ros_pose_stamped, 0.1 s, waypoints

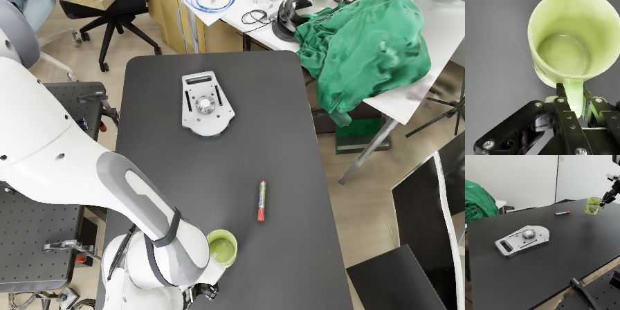R 526 -344 100, 33 38 -86, 75 -66 0, 18. Camera 582 -455 927, 3 46 -89, 100 -6 0
pose: {position: {x: 0.5262, y: -0.3440, z: 0.0999}, orientation: {x: -0.880, y: -0.397, z: -0.238, w: 0.106}}
gripper: {position: 0.0176}

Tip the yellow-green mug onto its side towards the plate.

pose: {position: {x: 0.5266, y: -0.3442, z: 0.1001}, orientation: {x: -0.881, y: -0.397, z: -0.236, w: 0.106}}
gripper: {position: 0.0000}
